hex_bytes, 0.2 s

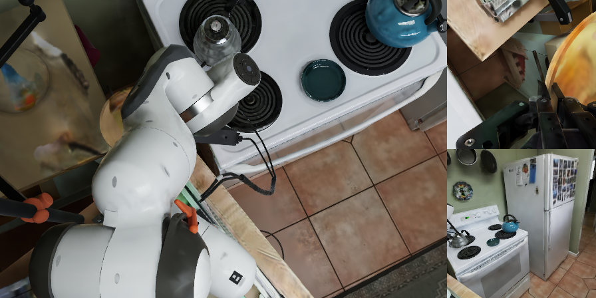R -132 1081 286, -52 85 -6, -85 -52 -3, 9. Camera 1229, 0 98 19, 100 0 0

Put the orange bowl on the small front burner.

8026C775280B7C1876FE8
